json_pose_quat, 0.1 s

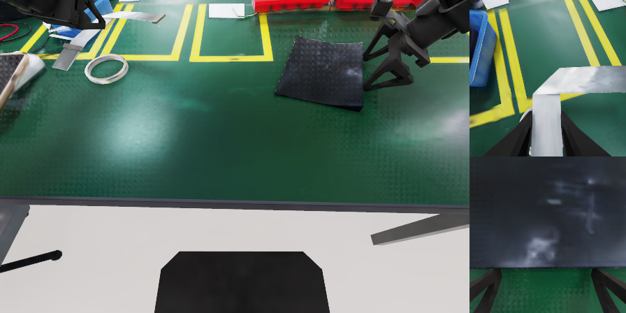R 610 -265 19, 13 41 -90, 96 -28 1, 100. L 653 306 97, 61 -18 -77, -28 -96 0, 31. Base. Camera 220 27 321, 50 0 -87, 0 -100 0
{"right": {"position": [0.610, -0.265, 0.019], "rotation": [0.131, -0.780, -0.585, -0.179], "gripper": 0.100}, "left": {"position": [0.653, 0.306, 0.097], "rotation": [0.050, 0.931, -0.135, 0.336], "gripper": 0.031}, "base": [0.000, 0.000, 0.000]}

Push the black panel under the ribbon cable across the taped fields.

{"right": {"position": [0.611, -0.259, 0.019]}, "left": {"position": [0.653, 0.306, 0.096], "gripper": 0.027}, "base": [0.000, 0.000, 0.001]}
